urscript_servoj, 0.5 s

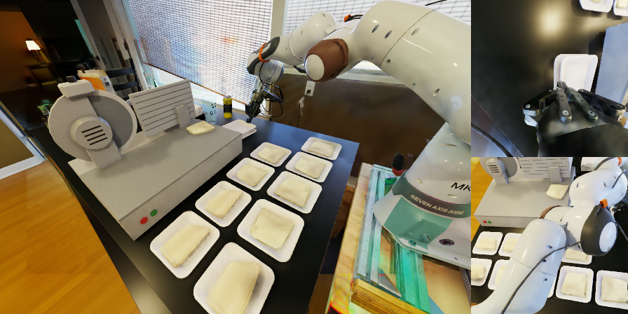R joints -20 67 -21 -53 47 102 -36, 695 -277 52, 10 47 -88, 17 86 48, 7. Camera 198 494 473, 50 -63 -59, -80 -60 -4
servoj([-0.3422, 1.1623, -0.3626, -0.9313, 0.8254, 1.7792, -0.6221])
rq_move(235)

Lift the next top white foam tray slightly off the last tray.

servoj([-0.3358, 1.1450, -0.3702, -0.9482, 0.8167, 1.7755, -0.6177])
rq_move(236)
